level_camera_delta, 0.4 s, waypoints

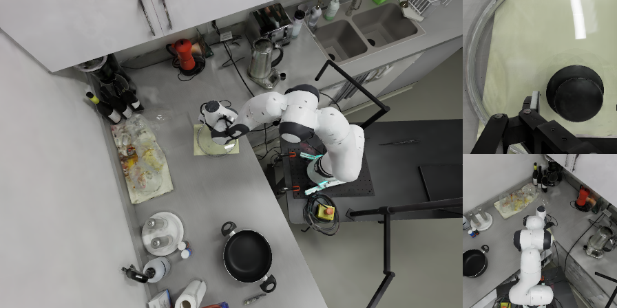R -92 1268 532, 0 100 0, 28 0 -96, 76. Camera 1322, 0 95 31, 100 0 0

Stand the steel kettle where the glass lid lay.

R507437509500500500499
